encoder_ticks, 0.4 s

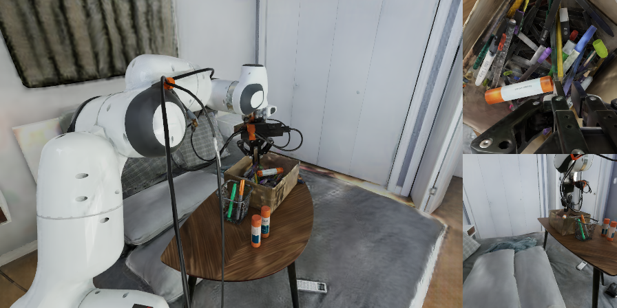R joints 32 21 -29 -89 10 113 -35, 679 87 132, 7 -2 -100, -60 80 -5, 15. Camera -55 -319 603, 72 51 -47, 57 -82 -2
2412,2288,1715,1038,2162,3335,1655,15

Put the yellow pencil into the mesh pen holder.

2423,2292,1721,963,2149,3429,1657,16
